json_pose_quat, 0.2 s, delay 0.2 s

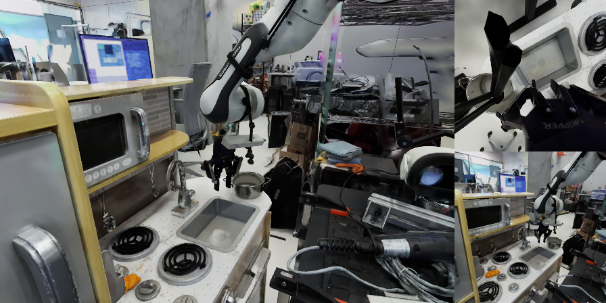R 636 -214 91, -4 13 -99, 43 90 10, 40. Camera 290 438 476, 42 -84 -34, -89 -45 0
{"arm": {"position": [0.636, -0.214, 0.091], "rotation": [0.034, -0.219, -0.973, -0.058], "gripper": 0.040}}

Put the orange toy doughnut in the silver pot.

{"arm": {"position": [0.626, -0.149, 0.095], "rotation": [0.074, -0.330, -0.934, -0.120], "gripper": 0.045}}
